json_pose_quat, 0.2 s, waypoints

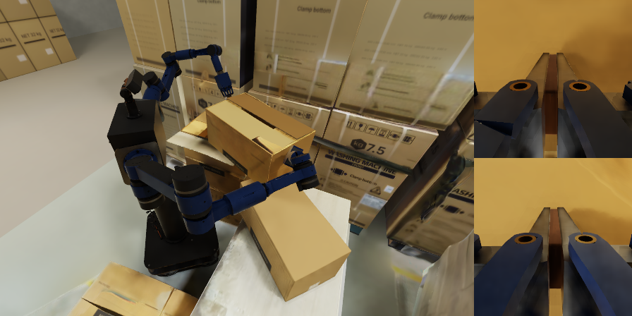R 613 -274 495, 31 72 -62, -54 -41 -74, 0. L 469 307 497, 26 -46 -85, 90 44 3, 0. Camera 195 -957 1150, 18 73 -66, 97 -24 0
{"right": {"position": [0.613, -0.274, 0.495], "rotation": [0.434, -0.838, 0.330, -0.014], "gripper": 0.000}, "left": {"position": [0.469, 0.307, 0.497], "rotation": [0.240, 0.512, 0.814, -0.132], "gripper": 0.000}}

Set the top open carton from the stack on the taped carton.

{"right": {"position": [0.610, -0.286, 0.496], "rotation": [0.436, -0.840, 0.322, -0.010]}, "left": {"position": [0.474, 0.293, 0.498], "rotation": [0.236, 0.506, 0.819, -0.133]}}
